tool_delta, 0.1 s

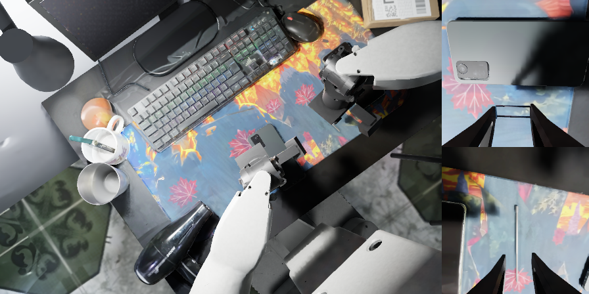R 261 834 143, 18 97 -18, -71 0 -71, 28. L 91 854 13, 8 99 11, 55 4 -84, 36. Camera 904, 0 100 7, 100 0 0

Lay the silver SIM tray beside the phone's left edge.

R500500500500500500499 L498505516498500502496
